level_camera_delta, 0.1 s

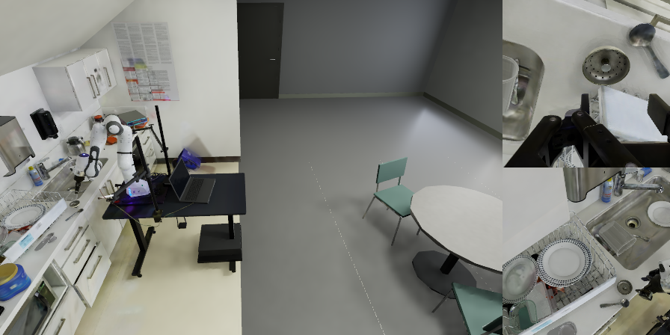R -1444 1381 1713, -39 90 -17, 39 0 -92, 60. Camera 1553, 0 56 83, 100 0 0

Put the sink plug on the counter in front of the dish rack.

R499502500500500500501
